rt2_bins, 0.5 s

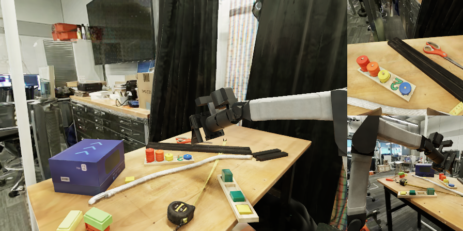R 514 -73 120, 87 -12 -48, -14 -99 1, 74. Camera 67 476 393, 72 -66 -23, -68 -73 -2

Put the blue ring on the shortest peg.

0 128 128 127 128 129 128 0
